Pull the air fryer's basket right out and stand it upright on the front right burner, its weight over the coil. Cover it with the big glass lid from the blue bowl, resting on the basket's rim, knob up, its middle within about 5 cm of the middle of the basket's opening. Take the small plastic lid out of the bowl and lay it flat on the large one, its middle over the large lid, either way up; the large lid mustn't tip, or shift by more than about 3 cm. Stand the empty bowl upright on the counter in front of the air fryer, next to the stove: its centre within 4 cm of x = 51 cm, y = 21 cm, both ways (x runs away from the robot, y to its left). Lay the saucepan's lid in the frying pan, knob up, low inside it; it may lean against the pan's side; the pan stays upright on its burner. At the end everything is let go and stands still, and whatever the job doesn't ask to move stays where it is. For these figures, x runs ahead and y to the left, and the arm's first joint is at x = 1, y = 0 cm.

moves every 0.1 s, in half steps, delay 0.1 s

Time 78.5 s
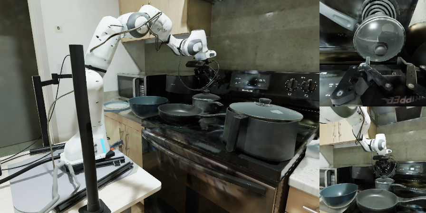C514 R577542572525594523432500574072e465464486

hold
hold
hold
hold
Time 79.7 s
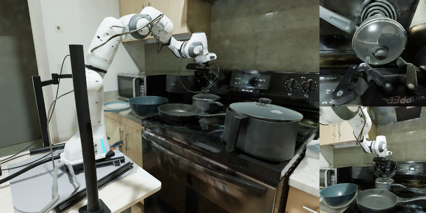C514 R577550572523595523432498574072e468467487

R527554523501500494500
R527542521498500492500
R524524515498500492500
R521512512498500492500
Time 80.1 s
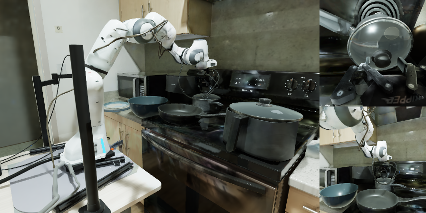C514 R578558574522595524432497574072e471470488

R520504508498500492500
R518502506498500492500
R517502505496500493500
R515504505496500493500
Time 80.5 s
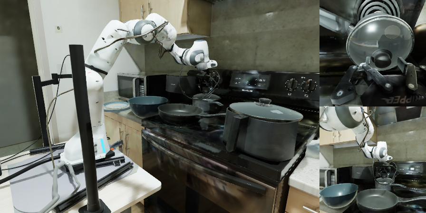C514 R579557575522594524432497574072e472471489

R515504503496500493460
R511506504499502494460
R506504501499502496460
R504502499500504498460
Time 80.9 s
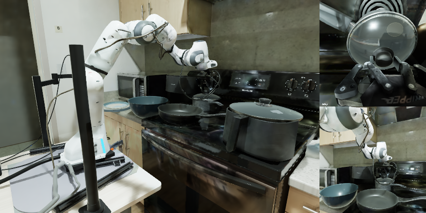C514 R581558576525594524431500573043e472471490

R501500496500504500460
R501500496500504500460
R501500496500504500460
R501500496
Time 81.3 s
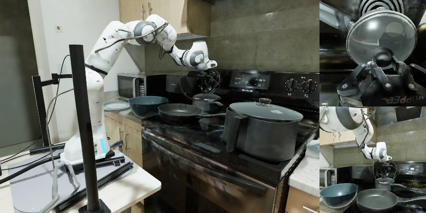C514 R581558576525594523432500573043e472472490

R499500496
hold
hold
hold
